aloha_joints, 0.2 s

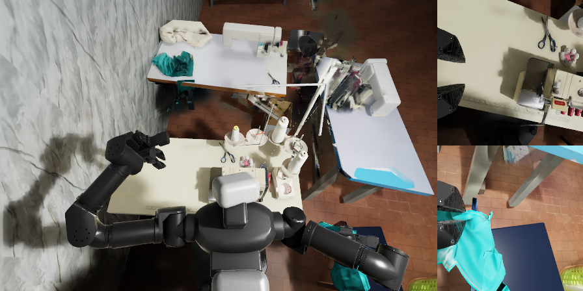R joints 124 -48 -52 -133 -158 -37 -4, 26 -652 78, 25 -49 -83, -94 9 -33, 9. L joints -29 114 4 -129 53 49 -82, 307 316 433, 5 -30 -95, -99 -17 1, 29. Camera -128 49 1408, 47 0 -88, -2 -100 -1
[-0.498, 1.992, 0.075, -2.254, 0.925, 0.847, -1.437, 0.32, 2.170, -0.834, -0.914, -2.324, -2.759, -0.644, -0.071, 0.10]

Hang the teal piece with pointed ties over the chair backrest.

[-0.498, 1.992, 0.075, -2.254, 0.925, 0.847, -1.437, 0.33, 2.093, -1.062, -0.794, -2.393, -2.732, -1.054, -0.197, 0.00]
